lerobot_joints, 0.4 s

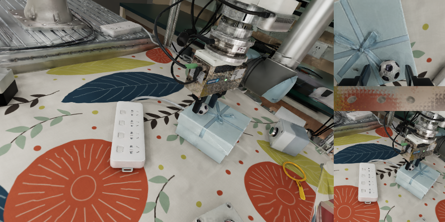R joints -4 -105 119 -104 -89 -84, 368 84 95, 0 0 -100, 99 -17 0, 54. Camera 754 252 368, -65 -46 -61, -69 69 21
{"j1.pos": -4.3, "j2.pos": -105.1, "j3.pos": 118.8, "j4.pos": -104.2, "j5.pos": -88.9, "j6.pos": -84.4, "grip.pos": 49}

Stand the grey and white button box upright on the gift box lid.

{"j1.pos": -3.9, "j2.pos": -106.9, "j3.pos": 117.1, "j4.pos": -100.6, "j5.pos": -88.0, "j6.pos": -84.8, "grip.pos": 86}
